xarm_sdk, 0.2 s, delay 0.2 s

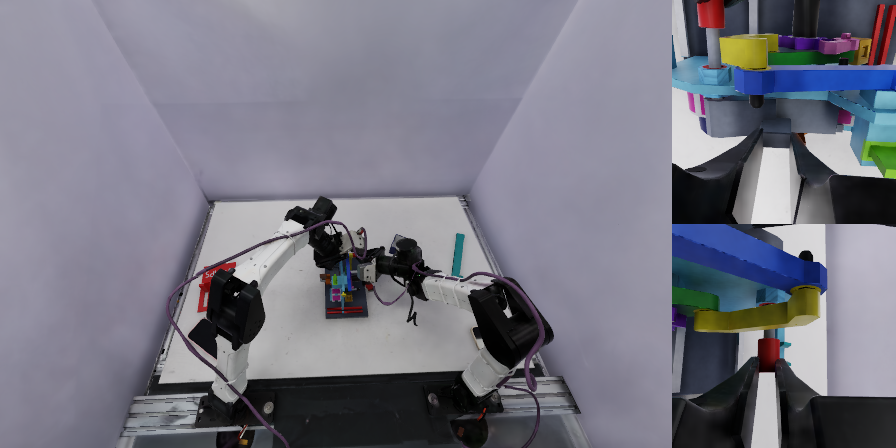R 396 -50 126, 39 86 -31, 61 1 79, 14. L 361 40 144, 0 -48 -88, -100 -1 1, 21. Camera -55 41 878, 62 -2 -79, -4 -100 0
right.set_servo_cartesian([395.7, -50.2, 126.4, 111.5, -31.6, 143.8])
right.set_gripper_position(125)
left.set_servo_cartesian([360.8, 39.6, 144.3, 179.5, -28.6, -89.4])
left.set_gripper_position(191)

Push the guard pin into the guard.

right.set_servo_cartesian([395.2, -41.8, 125.5, 111.7, -31.4, 144.1])
right.set_gripper_position(0)
left.set_servo_cartesian([360.9, 38.7, 144.4, 179.9, -28.8, -89.9])
left.set_gripper_position(89)
